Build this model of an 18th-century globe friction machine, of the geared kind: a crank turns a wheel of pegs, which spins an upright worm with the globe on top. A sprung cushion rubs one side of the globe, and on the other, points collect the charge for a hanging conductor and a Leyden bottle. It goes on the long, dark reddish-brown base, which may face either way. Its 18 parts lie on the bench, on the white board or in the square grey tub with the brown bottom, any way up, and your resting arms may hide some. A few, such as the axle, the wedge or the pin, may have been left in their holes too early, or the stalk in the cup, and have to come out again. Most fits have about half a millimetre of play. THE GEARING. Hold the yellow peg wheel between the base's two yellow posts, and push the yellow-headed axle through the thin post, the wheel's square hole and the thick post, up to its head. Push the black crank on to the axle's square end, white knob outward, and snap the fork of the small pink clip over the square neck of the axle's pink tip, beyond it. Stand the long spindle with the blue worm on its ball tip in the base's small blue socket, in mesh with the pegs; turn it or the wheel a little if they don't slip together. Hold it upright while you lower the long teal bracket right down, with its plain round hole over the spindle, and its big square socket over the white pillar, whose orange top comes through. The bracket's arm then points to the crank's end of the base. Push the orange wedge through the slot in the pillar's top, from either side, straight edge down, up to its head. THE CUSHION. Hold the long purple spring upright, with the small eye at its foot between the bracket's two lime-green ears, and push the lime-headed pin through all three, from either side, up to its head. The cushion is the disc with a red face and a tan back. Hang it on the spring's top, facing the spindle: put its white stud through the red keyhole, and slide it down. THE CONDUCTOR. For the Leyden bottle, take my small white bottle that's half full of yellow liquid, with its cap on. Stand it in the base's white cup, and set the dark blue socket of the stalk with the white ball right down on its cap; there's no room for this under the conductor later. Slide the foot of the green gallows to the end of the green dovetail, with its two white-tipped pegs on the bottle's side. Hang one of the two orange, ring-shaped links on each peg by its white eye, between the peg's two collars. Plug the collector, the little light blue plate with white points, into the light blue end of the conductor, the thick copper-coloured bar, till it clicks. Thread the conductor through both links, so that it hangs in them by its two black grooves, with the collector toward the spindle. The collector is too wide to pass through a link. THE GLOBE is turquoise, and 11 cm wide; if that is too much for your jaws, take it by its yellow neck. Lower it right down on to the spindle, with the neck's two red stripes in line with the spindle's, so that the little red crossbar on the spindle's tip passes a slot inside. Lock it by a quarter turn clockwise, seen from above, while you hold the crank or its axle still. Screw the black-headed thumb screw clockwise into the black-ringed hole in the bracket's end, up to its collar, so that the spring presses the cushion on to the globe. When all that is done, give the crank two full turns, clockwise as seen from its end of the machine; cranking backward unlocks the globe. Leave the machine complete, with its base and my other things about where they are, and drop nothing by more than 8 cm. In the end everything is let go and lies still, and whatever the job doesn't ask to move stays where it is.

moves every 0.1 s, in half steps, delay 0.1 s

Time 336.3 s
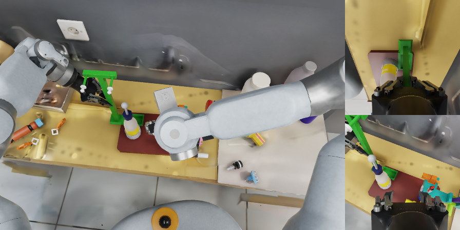C563 R490692343483587545595503531061e588602319 L446714373558581497507499600016e409617293

L514500498
L516500498
L516502498
L512502498
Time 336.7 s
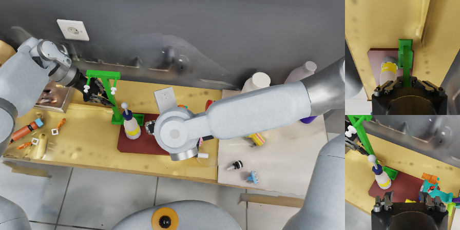C563 R490692343483587545595503531061e588602319 L449714373558581497507499600016e409616293

L506502499
L504502499
L504502499
L504502499
L504502499
L504502499
L504502499
L504502499
L504502499
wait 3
L504502499500500500514
L504502499500500500513
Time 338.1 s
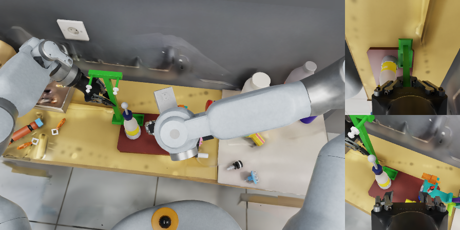C563 R490692343483587545595503531061e588602319 L449713373558581497507499600017e409616293

L500502500498500500511
L491500505
L491500507
L494500503
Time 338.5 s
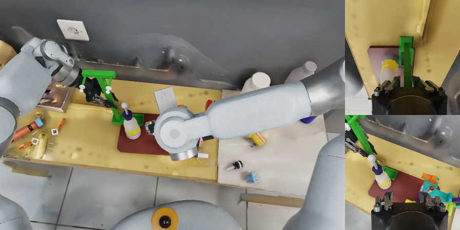C563 R490692343483587545595503531061e588602319 L451714372559581496507500600028e410616294

L494500501
L490492501
L486484500
L479472503
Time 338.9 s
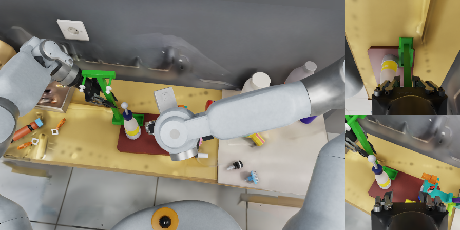C563 R490692343483587545595503531061e588602319 L449713372558581496507500600028e409616294

L475464505
L475460507
L475462507
L475480505502494498500
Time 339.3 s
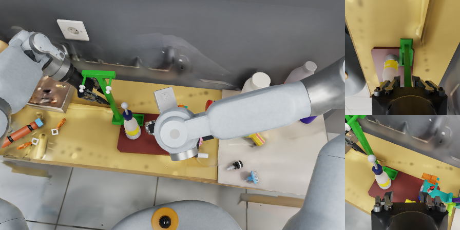C563 R490692343483587545595503531061e588602319 L445706373558581496507500600028e408613292

L471498506503486496500
L484536498501486494500
L497564495501488494500
L506564489499492496500
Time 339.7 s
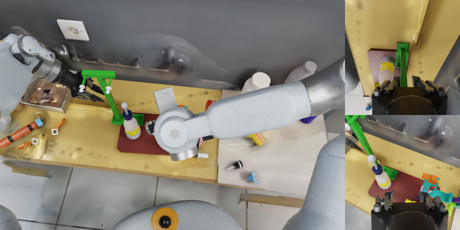C563 R490692343483587545595503531061e588602319 L440708375560580503498497600028e404614290

L503562490499490494472
L503566496499486492472
L503578492497484492483
L503548494499490494500
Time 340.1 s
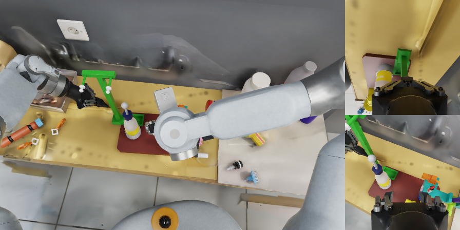C563 R490692343483587545595503531061e588602319 L441722374563577508490498599000e402621289

L498540498501490494500
L497542504501488492500
L497552494499490492500
L496540499501490494500
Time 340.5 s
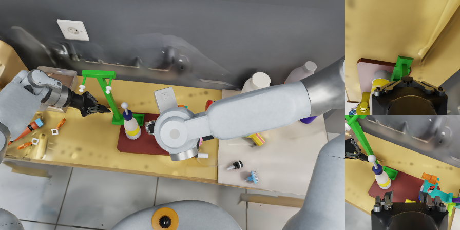C563 R490692343483587545595503531061e588602319 L441731373566574513482498598000e401627288

L496524501501492496500
L502518500499494496500
L504518501501494496500
L506518501
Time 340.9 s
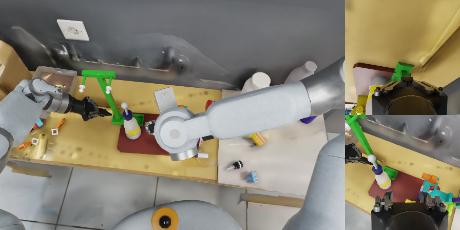C563 R490692343483587545595503531061e588602319 L441737374567572517477499597000e401632287

L506514497499496496500
L506514499499496496500
L506516501501496496500
L506514503501496496500
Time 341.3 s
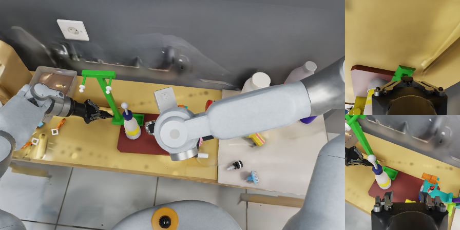C563 R490692343483587545595503531061e588602319 L442740373568571519474499597000e401634287

L506508501
L504502501
L504500501
hold
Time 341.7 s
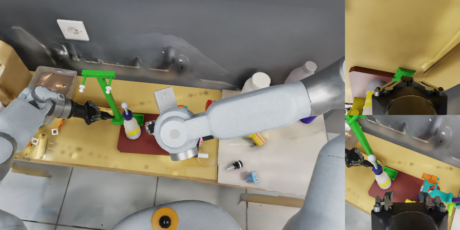C563 R490692343483587545595503531061e588602319 L442741373569570520473500596000e401636287

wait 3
L512502502
L518504500502498498500
L525504497
L523500493
L527500494
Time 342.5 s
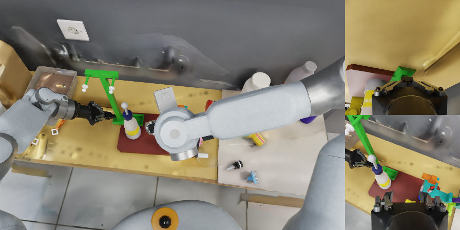C563 R490692343483587545595503531061e588602319 L446742374569569522471499596000e401635287

L527500494
L527500494
L531500494
L531502494
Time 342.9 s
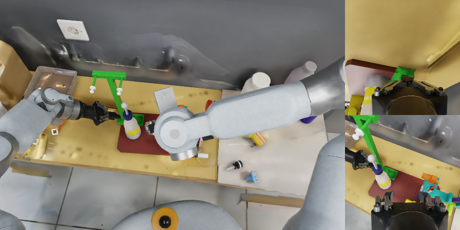C563 R490692343483587545595503531061e588602319 L450742374569569522471498596000e401634287

L533502493
L531500492
L529500492
L527500494
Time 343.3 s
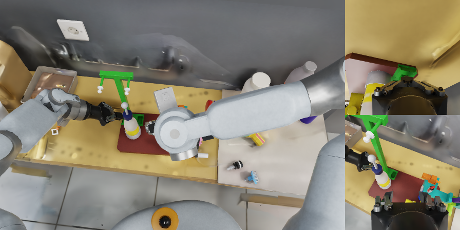C563 R490692343483587545595503531061e588602319 L456742373569569522471499596000e401633288

L521502495
L519502495
L517502496
L515500496
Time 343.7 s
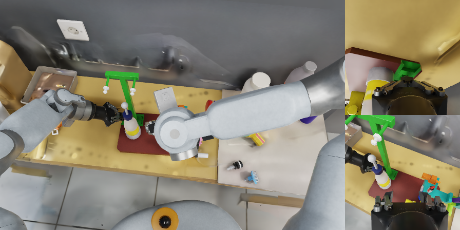C563 R490692343483587545595503531061e588602319 L460742373569569522471499596000e402632288

L515500496
L517500496
L517498494
L517498494
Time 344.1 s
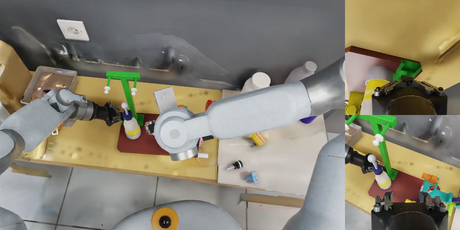C563 R490692343483587545595503531061e588602319 L460742373568569522471498596000e402631288

L517498494
L517498494
L515498494
L517498494
L517498494
L515498494
L517498494
L517498494
L517498494
L517498494
L515498494
L501490496
L486482496
L473474494499496504500
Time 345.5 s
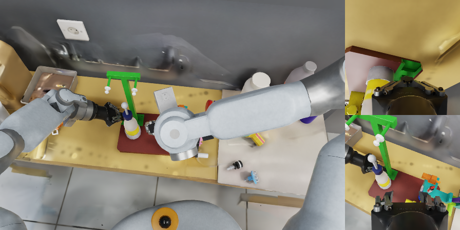C563 R490692343483587545595503531061e588602319 L460741372569569521472499596000e401630288

L460470496501486510500
L447470487500482512500
L438474479500480514500
L452482483499486510500
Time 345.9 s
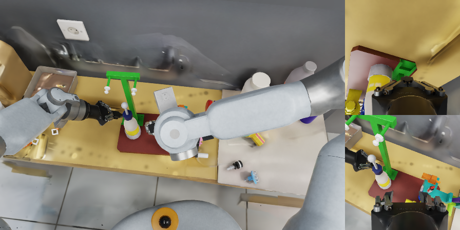C563 R490692343483587545595503531061e588602319 L449735371559575530459495591000e394621283

L454484484499486510523
L437488485500482514523
L424484481500480514518
L456490486501488508505
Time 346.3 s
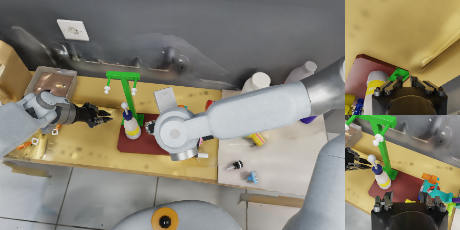C563 R490692343483587545595503531061e588602319 L439733369550579536451492587020e389614277

L456492486501488508500
L440492484498484512500
L424486483500480514500
L451490489501486510500e476492466
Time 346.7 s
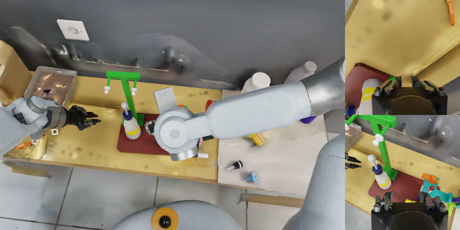C563 R490692343483587545595503531061e588602319 L428730367540582541442488580022e384609271

L454490485499486510500e477494464
L443484488500482512500
L431480486502480512500
L455488488501488508500
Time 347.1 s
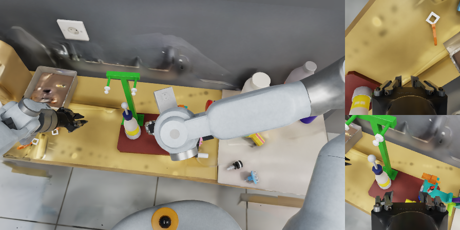C563 R490692343483587545595503531061e588602319 L416728365527585546434482573022e380606264

L453492487501486510500
L441488490500482514500
L439486486500482512500
L463490491501488506500
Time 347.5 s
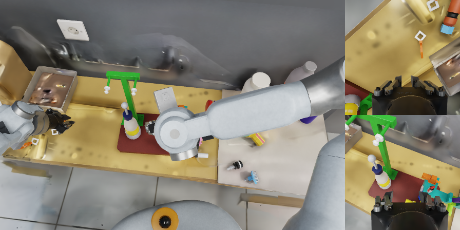C563 R490692343483587545595503531061e588602319 L405726363514586549428475564022e378604259

L471498494499488508500
L466502497501486510500
L470502500501488508500
L476502499499488508500
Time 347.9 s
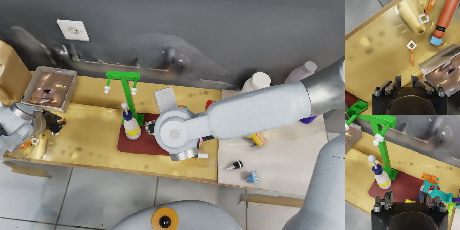C563 R490692343483587545595503531061e588602319 L398725362504586550424470557022e377603257

L484502500499492506500
L495506503499496504500
L494510503499494504500
L493512505501494504500
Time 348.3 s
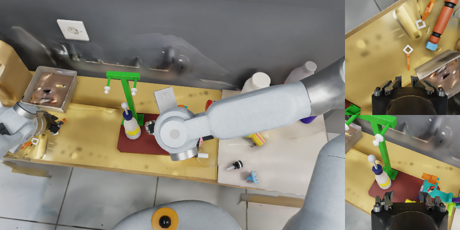C563 R490692343483587545595503531061e588602319 L395726362498587550422467553022e377603258

L491512507501494504500
L491512505499492504500
L493506505499496504500
L497502504
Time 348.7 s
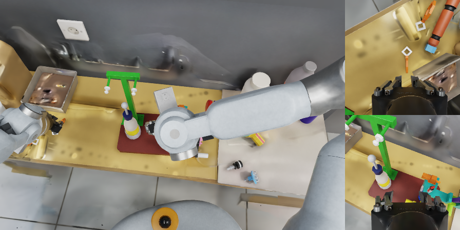C563 R490692343483587545595503531061e588602319 L394728363493586550420465549022e378605260

L496500501
L496500499
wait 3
L495514507
L494526515500498500500
L495532520
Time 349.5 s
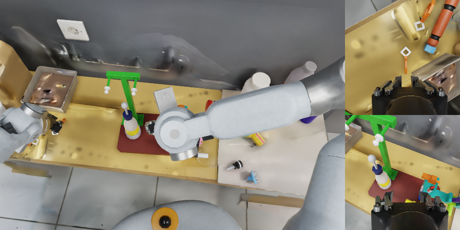C563 R490692343483587545595503531061e588602319 L393730365492586550420464549022e379606262

L495530520
L496518514
L501516510
L502516512
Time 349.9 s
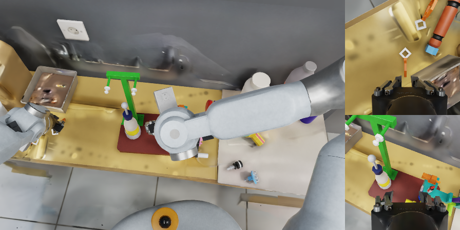C563 R490692343483587545595503531061e588602319 L392735368492586550420464548022e381609266

L503518508
L501508506
L503508506
L503510508
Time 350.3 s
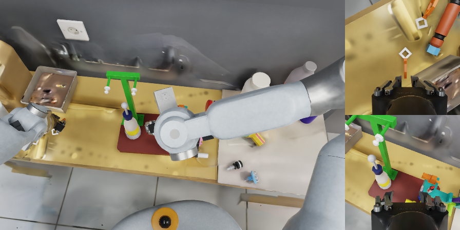C563 R490692343483587545595503531061e588602319 L392737369492586550420464548022e382611268

L503514508
L501512508
L503508506
L504502503500498500478
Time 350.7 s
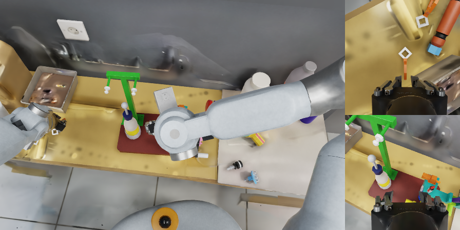C563 R490692343483587545595503531061e588602319 L392740370492586550420464548022e383613269

L504500503500498498478
L506500501500500498487
L504500501500500500495
L504500501500500500495
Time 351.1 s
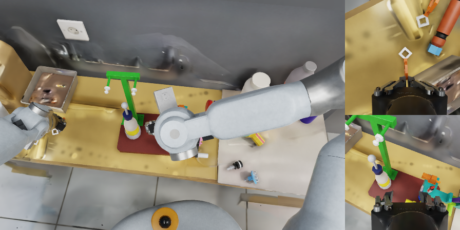C563 R490692343483587545595503531061e588602319 L391740371491586550420464548006e383613270

L504500499500500500495
hold
hold
hold
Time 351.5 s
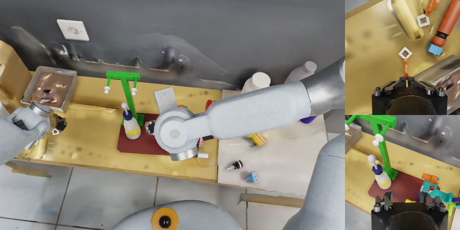C563 R490692343483587545595503531061e588602319 L392740371491586550420464548006e383613269

hold
L502494500503496494495
L502488500508490489496
L498482502510482485495
L502482500511480481495
L510478501513478478496
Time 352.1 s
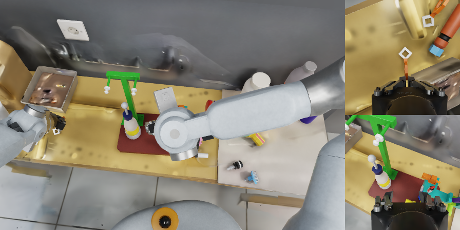C563 R490692343483587545595503531061e588602319 L392737371494584554413469538006e380614265

L510478497513474476496
L514478498514474474496
L516478498512476473496
L519480497512476473495
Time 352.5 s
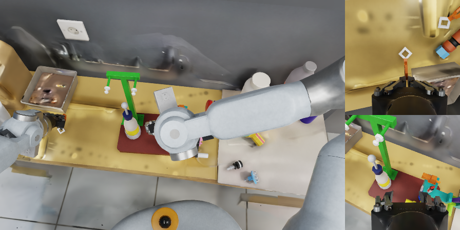C563 R490692343483587545595503531061e588602319 L395733371498579561403484519006e375616258

L520478499512476473496
L521482495512476473496
L521480497512476473496
L525484495510476471496
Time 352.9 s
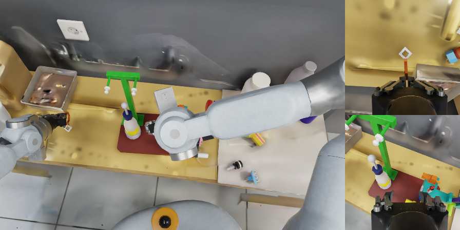C563 R490692343483587545595503531061e588602319 L398728370502573568400503500006e372619251

L527482498510476471496e488526468
L525482495510478471496e488526468
L527482494510478469496
L527482494508478469496
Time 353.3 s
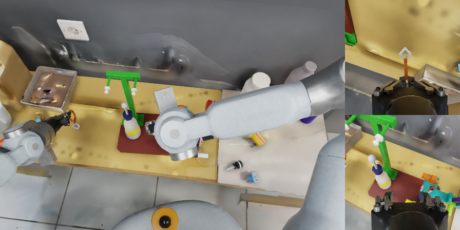C563 R490692343483587545595503531061e588602319 L403724370505567574405525483006e370623246

L529482492508478471496
L527480494508478471496
L530484490508480469496
L527480492508480469496
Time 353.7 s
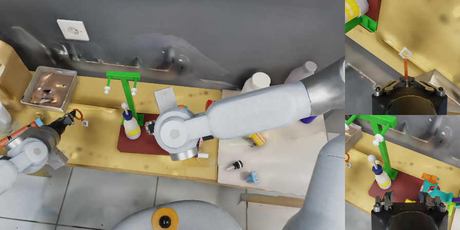C563 R490692343483587545595503531061e588602319 L409720369507561579417547470006e369626241

L528482490506480469496
L529478492509482467496
L528480490507482467496
L526482489506480469496
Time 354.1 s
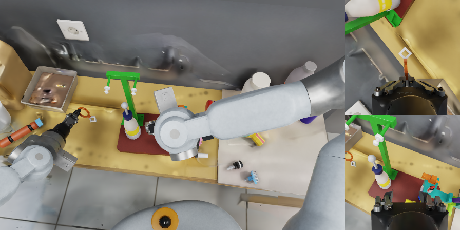C563 R490692343483587545595503531061e588602319 L415716367509555583436567463006e368629238

L530478490508482469496e499526478
L530478486507484467496e497526475
L524478487505482466496
L526476489507482467496
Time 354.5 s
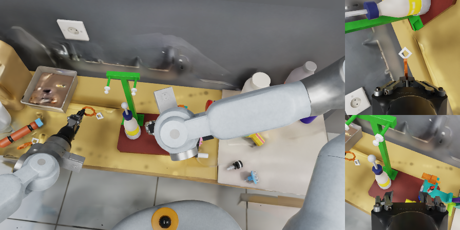C563 R490692343483587545595503531061e588602319 L421712365510548587460582459006e368633234

L528476488507484467496
L527478483507484467496
L526474485507484467496
L527476483505486464496
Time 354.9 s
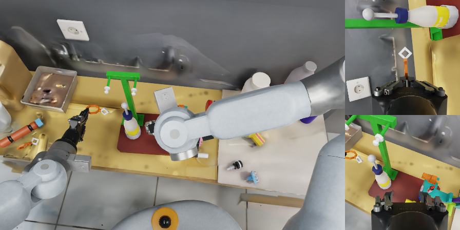C563 R490692343483587545595503531061e588602319 L427707362510541591488591460006e368637231

L524474485507486465496e501526478
L522476485507486467496e503526480
L525476483505488464496
L525474483505488464496
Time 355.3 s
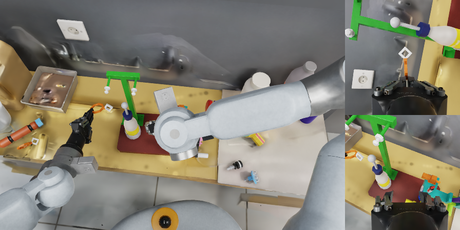C563 R490692343483587545595503531061e588602319 L432702359510534593516592464006e368641228

L525474483505488464496
L527474483505490464496
L527474483507490465496
L527474483507490465495
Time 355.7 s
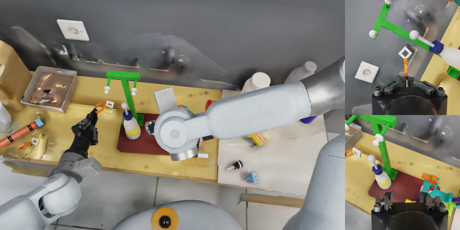C563 R490692343483587545595503531061e588602319 L437696356510528596543585471006e369644226

L528478484505490464496
L526476485505492462495
L526476485505494462496
L522478487505492464496
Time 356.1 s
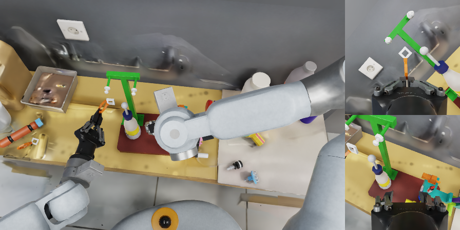C563 R490692343483587545595503531061e588602319 L442691353510521597567571478006e370648225

L524478487505492462495e510532489
L524480487505494462496e512534488
L520482489505494462496
L517486490505496462496
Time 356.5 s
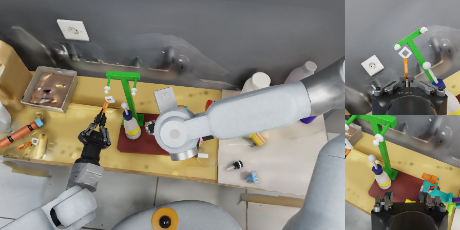C563 R490692343483587545595503531061e588602319 L447687351509514599585550485006e371653223

L519488493505496462496
L515492496505496462496
L516494498505498462495
L508500503505496466495
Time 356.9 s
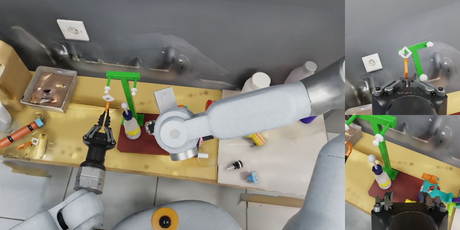C563 R490692343483587545595503531061e588602319 L451684350510507599596524488006e373658223

L503504506504496468496
L501508508504498472496
L501510508503500478496e511524491
L499508506501500490496e507516491
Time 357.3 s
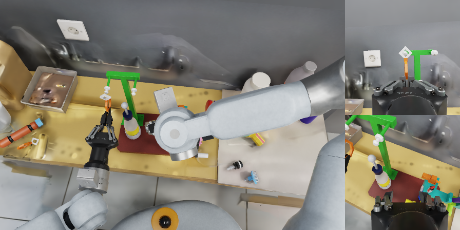C563 R490692343483587545595503531061e588602319 L452683351510502600599502490006e375662223

L495504503
hold
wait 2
L499504506497502504495
L498504512497502510496
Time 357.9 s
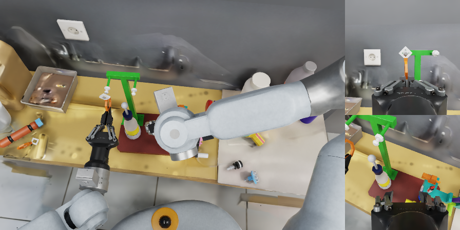C563 R490692343483587545595503531061e588602319 L452684351510502599600500490006e376664223

L495498509499500508496
L495498503
hold
hold
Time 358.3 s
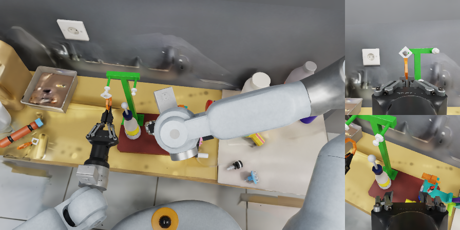C563 R490692343483587545595503531061e588602319 L452684353510503599599503489006e376663223

L498500502
L497498504
L497498506
L499500510
L501500510
L503500510
L502500512
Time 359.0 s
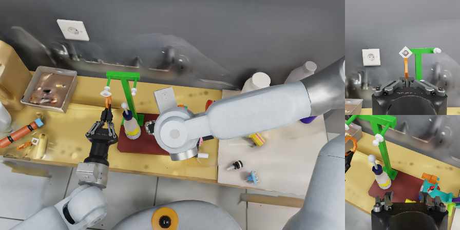C563 R490692343483587545595503531061e588602319 L452684354510503599599504490006e376663224

L502500516
L500498512
L501500510
L502500512
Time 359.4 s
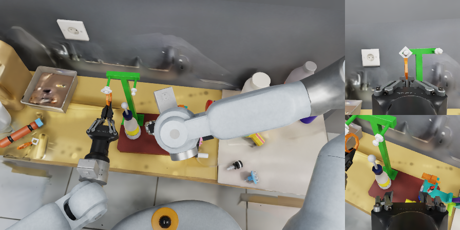C563 R490692343483587545595503531061e588602319 L452684357510503599599504490006e377664226

L503500510
L501498506
hold
hold
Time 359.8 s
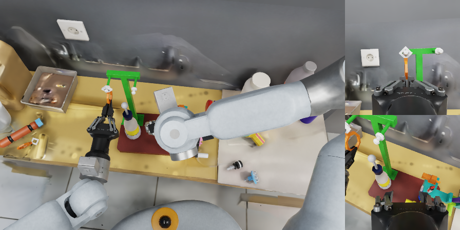C563 R490692343483587545595503531061e588602319 L452684358510503599599504490006e377665227

hold
L501502496
L501504492498500498496
L501506494
L501506496
L499504496500500500514
L498504498500500500513
